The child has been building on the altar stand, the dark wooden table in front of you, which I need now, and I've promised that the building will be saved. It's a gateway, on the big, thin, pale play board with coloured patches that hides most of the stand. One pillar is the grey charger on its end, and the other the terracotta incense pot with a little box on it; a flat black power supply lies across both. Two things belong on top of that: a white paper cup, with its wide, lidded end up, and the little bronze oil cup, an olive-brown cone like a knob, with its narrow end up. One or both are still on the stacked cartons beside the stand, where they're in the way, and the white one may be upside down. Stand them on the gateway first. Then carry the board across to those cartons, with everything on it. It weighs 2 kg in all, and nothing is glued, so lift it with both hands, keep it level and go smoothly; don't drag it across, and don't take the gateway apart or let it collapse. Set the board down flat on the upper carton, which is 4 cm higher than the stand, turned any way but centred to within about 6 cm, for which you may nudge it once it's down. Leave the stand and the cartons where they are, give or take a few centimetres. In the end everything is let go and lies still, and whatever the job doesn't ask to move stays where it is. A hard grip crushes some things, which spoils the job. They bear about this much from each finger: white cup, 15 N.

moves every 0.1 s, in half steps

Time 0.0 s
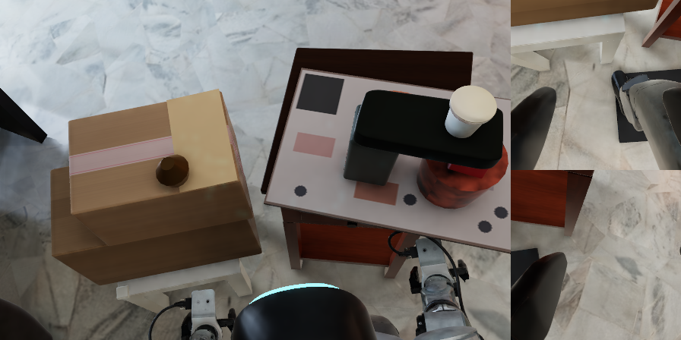C564 R578757316530580552593463503078e553680273 L452769295494586551600503506078e462687256

L500474514506498501500
L498448528512496500500
L498402564526496502500
L496376587532494503500
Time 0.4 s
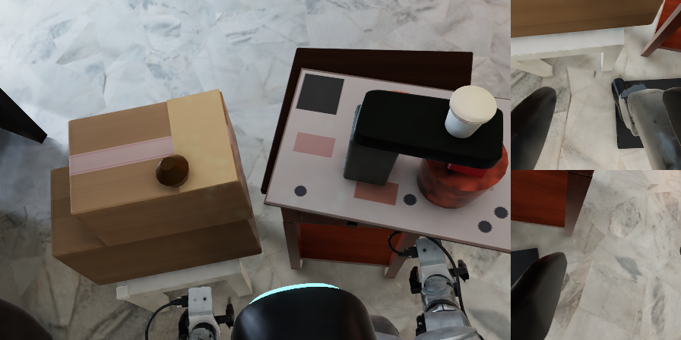C564 R578757316530580552593463503078e553680273 L452760298492582557600503509078e464687244

L499364585534494503500
L495362582534492503500
L494362576534492503500
L493364572534492503500
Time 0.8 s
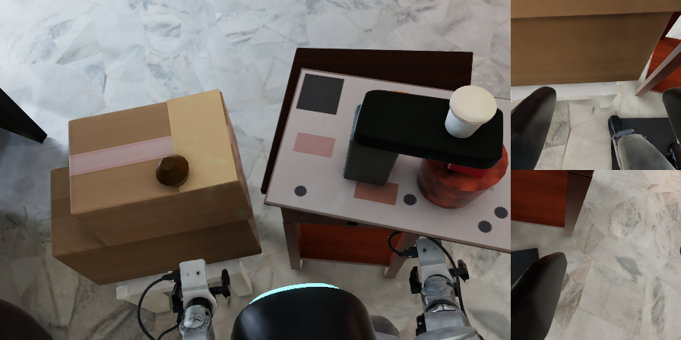C564 R578757316530580552593463503078e553680273 L452737312489570571599502514078e466687239

L493364570532492503500
L493364568532492503500
L493362568532490505500
L492364565532490505500
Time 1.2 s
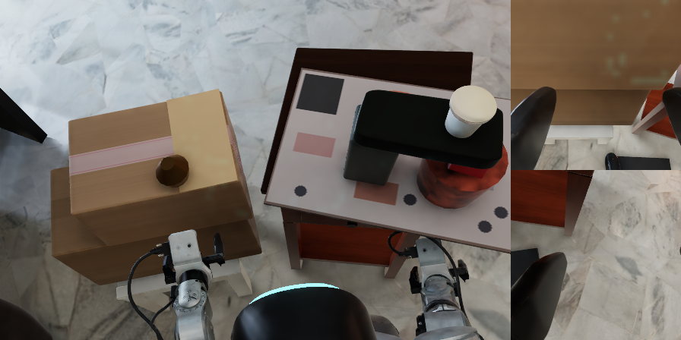C564 R578757316530580552593463503078e553680273 L451715324484555582598501519078e467688243

L493370560532492505500
L492378553530492505500
L493402541524494504500
L495422534518496503500
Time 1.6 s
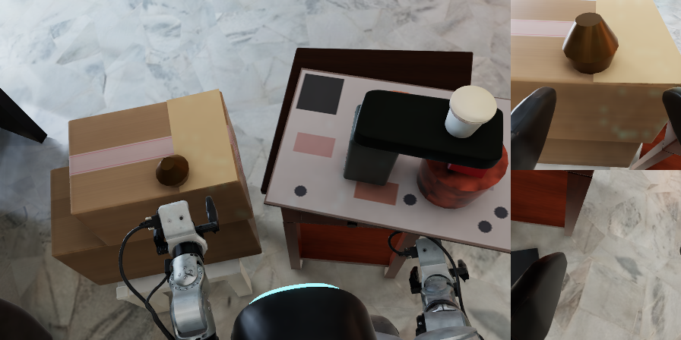C564 R578757316530580552593463503078e553680273 L450696334480541589597500522078e467688252

L496456515510496502500
L497476506506498501500
L498488502
L498488502
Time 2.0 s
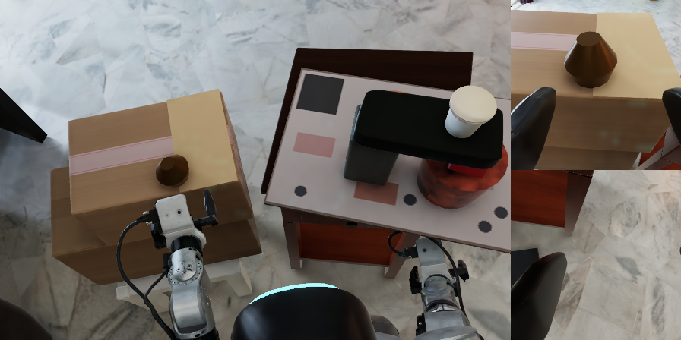C564 R578757316530580552593463503078e553680273 L450693335479539590597499523078e467688254

L498488502
L498488502
L498488502
L500492502
L500496502
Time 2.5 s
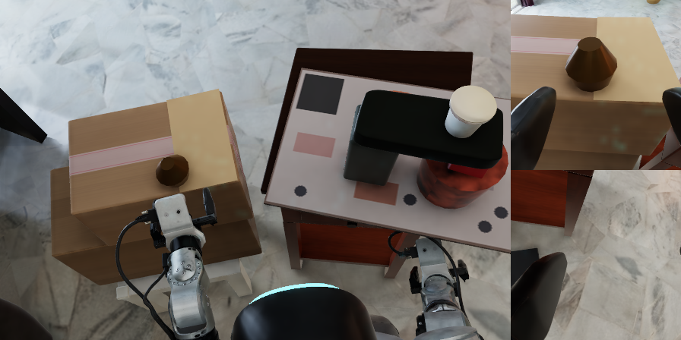C564 R578757316530580552593463503078e553680273 L450692335479538590597499523078e467688254

hold
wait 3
L485518520500496500500
L470538538500494500500
L464548551500494500500
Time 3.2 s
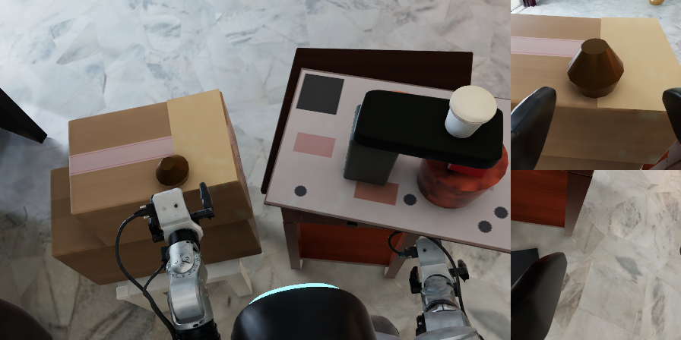C564 R578757316530580552593463503078e553680273 L447695340477537590597499525078e466687257

L467546555
L474538559
L478536559
L481532554
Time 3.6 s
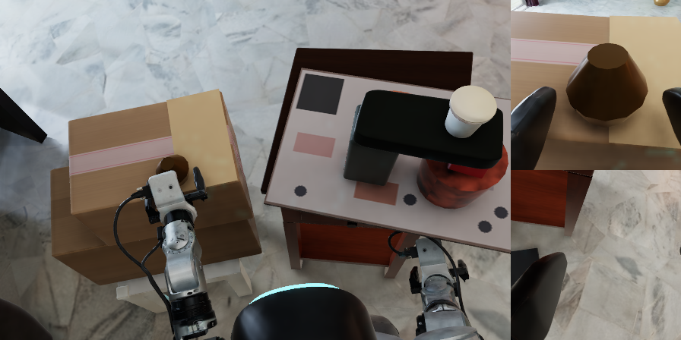C564 R578757316530580552593463503078e553680273 L442701351476537590596499527078e464685265

L482530548
L490520527498498500460
L494510509498498500460
L498502502500500500460
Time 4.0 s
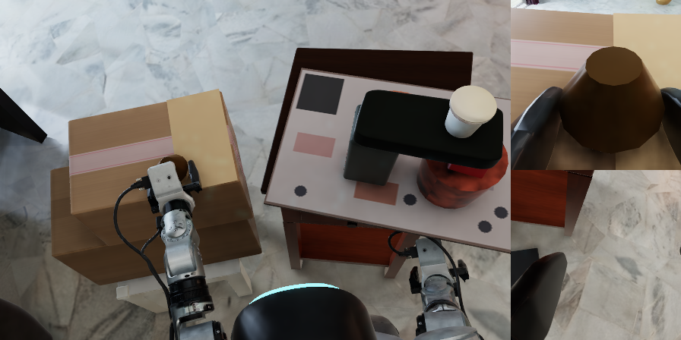C564 R578757316530580552593463503078e553680273 L441704355475538589596499527066e463683270

L502502502500500500460
L502502500500500500460
hold
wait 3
L506470501500504500490
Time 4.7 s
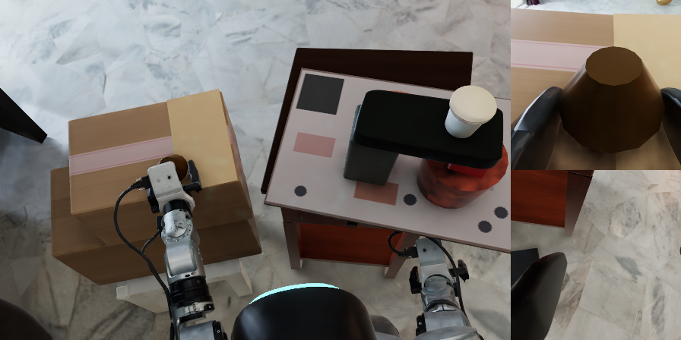C564 R578757316530580552593463503078e553680273 L441704355475538589596499527066e463683270

L512442502500508500490
L542406505504520499490
L568386505506528499490
L599386504506536499490
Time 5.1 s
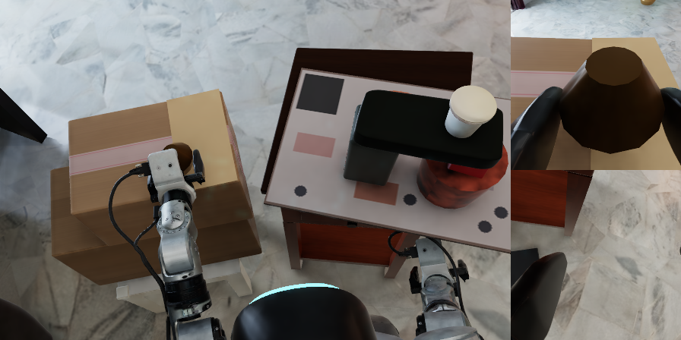C564 R578757316530580552593463503078e553680273 L448689356485537591599499517066e462682272

L611396500504538499490
L622408499504538499490
L630416498502538498490
L632424497500538498490
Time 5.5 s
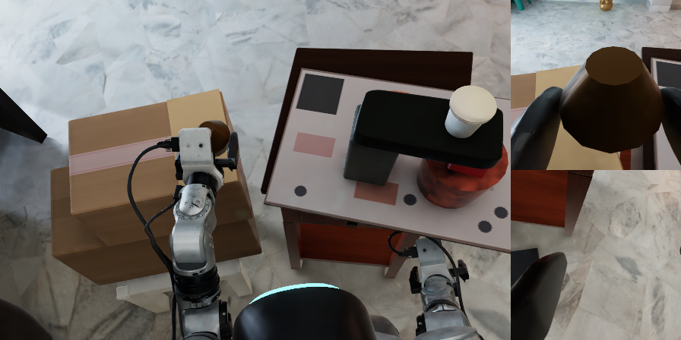C564 R578757316530580552593463503078e553680273 L469672356507535593600497494066e465678279

L630430494500536498490
L632440495500536500490
L634442497500536500490
L636448497500538502490
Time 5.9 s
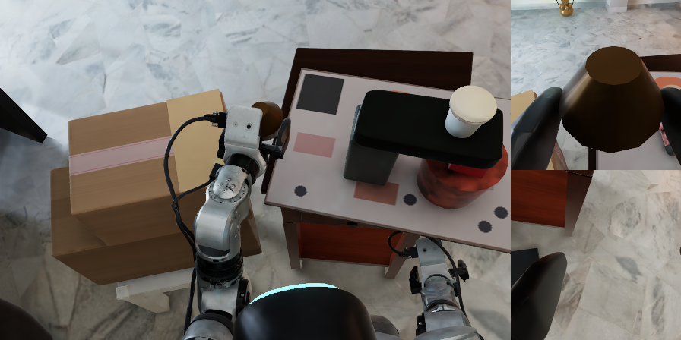C564 R578757316530580552593463503078e553680273 L493660356528534590596496471066e473671288

L636454497498536502490
L638462500498536502490
L641466502498538502490
L643476507498538502490
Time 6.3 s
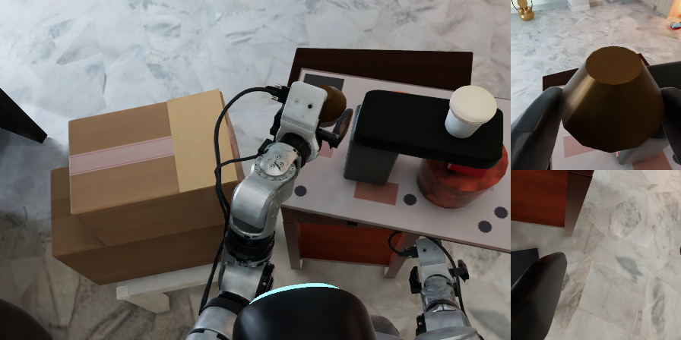C564 R578757316530580552593463503078e553680273 L518652356546535581587497451066e482662292

L645482507498538502490
L636502511498536502490
L623520516500534502490
L583534515500524502490
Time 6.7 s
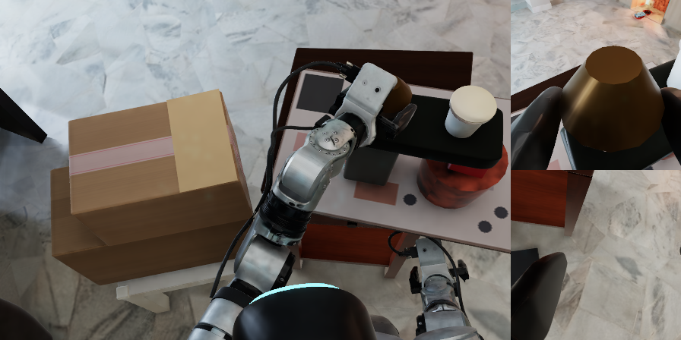C564 R578757316530580552593463503078e553680273 L541653358562538569575499434066e489652294

L553538512500516500490
L525530508502508498490
L513520506
L508512501504502499490
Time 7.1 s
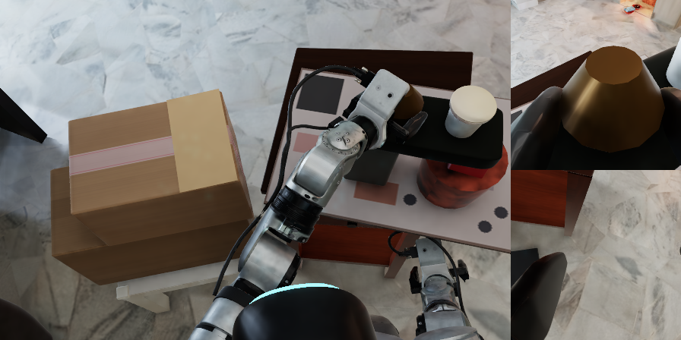C564 R578757316530580552593463503078e553680273 L545660359565539565572498430066e490651294

L506512501
L506504501
L504500501
hold
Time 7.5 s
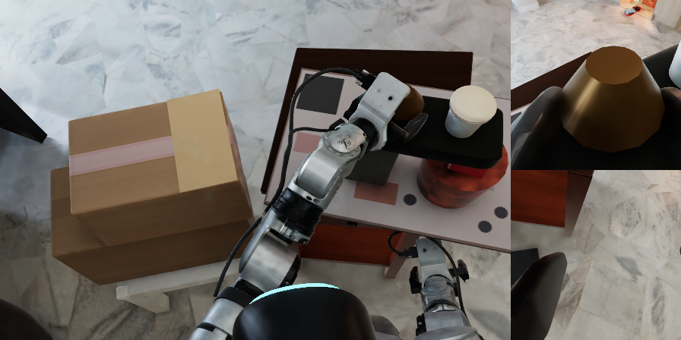C564 R578757316530580552593463503078e553680273 L546661359565538566571499430066e490651294

hold
hold
L502500498500502500514
L502500498500502500513
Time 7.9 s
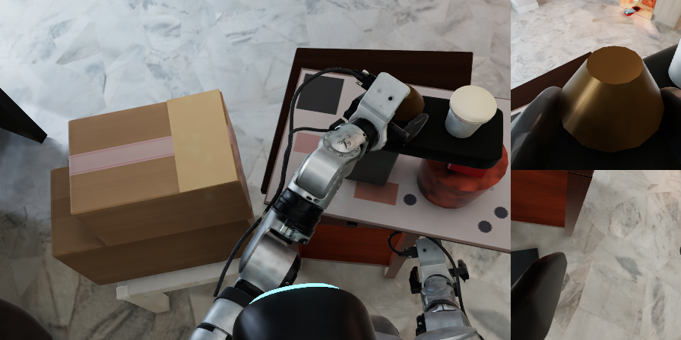C564 R578757316530580552593463503078e553680273 L546661359565538565571499430071e490651294

L502500498500500500510
L500496500
L500496502
L500494502
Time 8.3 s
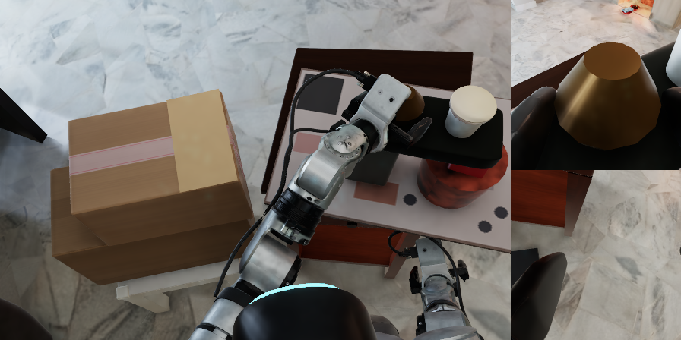C564 R578757316530580552593463503078e554680272 L546662359566538565571499429077e490652294

L500496502
R501492492504486490500 L479492480
R502484486507474479500 L458488459
R501464484516456466500 L441480438509504506500
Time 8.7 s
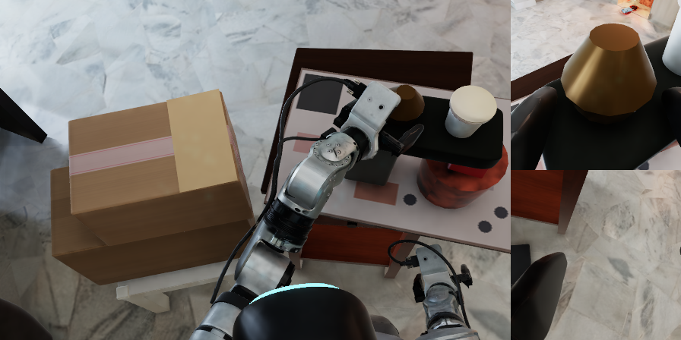C564 R579756312532577556589456510078e555681266 L541662355566538565571498430077e487658292

R498452488521444457500 L434476429517506511500
R496436489528438452460 L435494425534510526500
R496430489530440450460 L440516422549514538500
R496422485532442450460 L445546426558514546460
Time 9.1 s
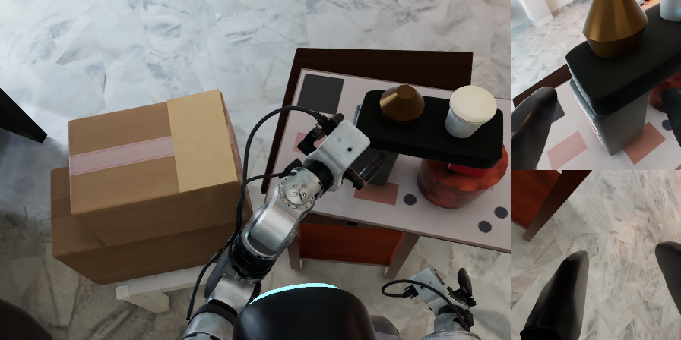C564 R580745308529558576565429529039e559679253 L526664344561535571567525430070e473670288

R499416484534444451477 L453566428560514546460
R500406488538446451490 L459582439562512544460
R504404486538448451500 L462590445564508545479
R509404497540452452500 L465598454564506545492
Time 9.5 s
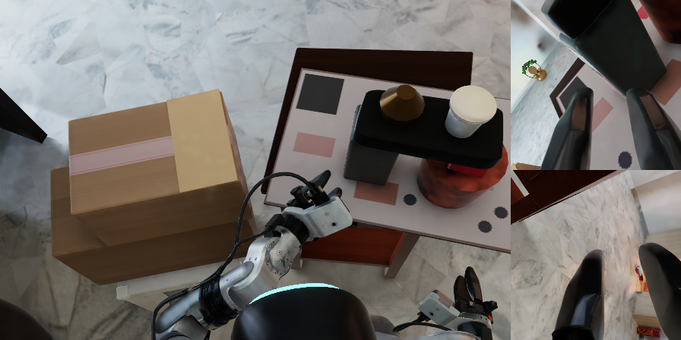C564 R581728307515530594530408524024e566674247 L516682334555527579549566443023e456678276

R512406502540456454500 L464604460563502547500
R515426504532466463500 L462610470561498548500
R517444505525476472500 L461616476559494552500
R514472500513488484500 L460612486554492553500
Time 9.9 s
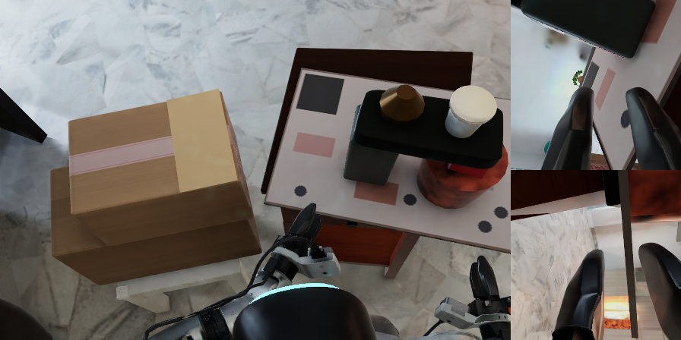C564 R583715309500508600506400508024e571671249 L509701329547513587526593473023e451681267

R511490496503496492500 L459606491550490553500
R509498493 L464582494541490545500
R509498495 L468568495531490537500
R509498495 L478540497517494523500
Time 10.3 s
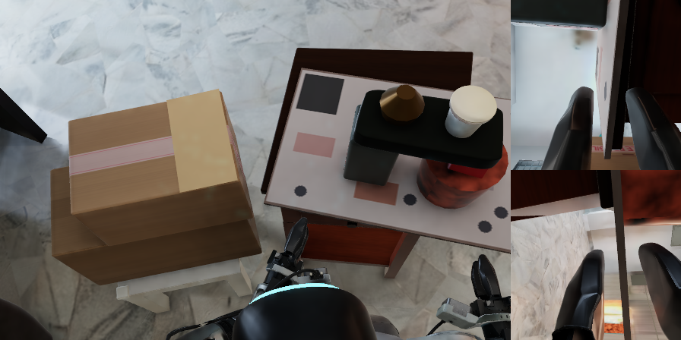C564 R583714309498507600505400507024e571671250 L505714329541502591503600497023e458684265

R509500493 L485522496506496511500
R509500495 L493510495
R507500497 L495506495
R505500497 L495508495
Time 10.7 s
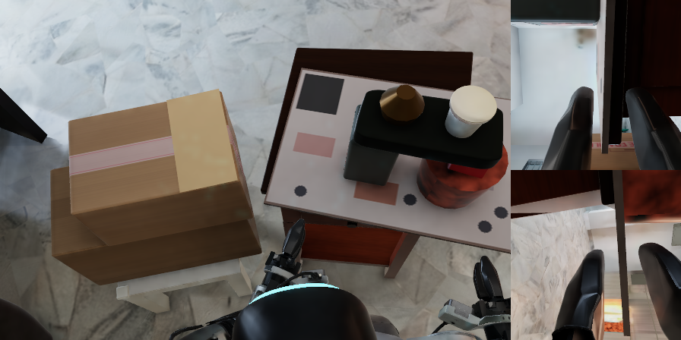C564 R584714308499507600504400508024e571671249 L504715329540501591500600499023e459684265

L497506495
L496504497
L496502499
hold
